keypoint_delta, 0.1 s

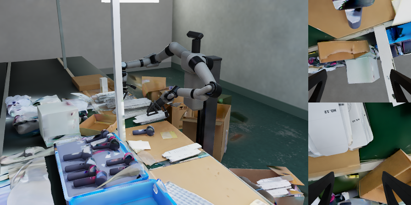R -257 705 2043, -7 98 -16, 33 -13 -94, 66. L -40 707 1728, -75 65 -12, 3 -15 -99, 88. Camera 869, 0 34 94, 100 0 0

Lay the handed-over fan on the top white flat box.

R500500500498500505501499496 L548526492511523509511505519
